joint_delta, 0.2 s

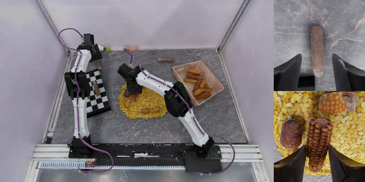R joints 47 136 119 -59 13 45, 344 55 54, 32 3 -95, 2 -100 -3, 39. L joints 1 149 137 -42 -7 -17, 616 331 61, 59 14 -80, 34 -94 8, 51. Camera -153 0 959, 49 4 -87, 1 -100 -4

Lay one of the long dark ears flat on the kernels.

R503500486498510511480 L500500500500500500501
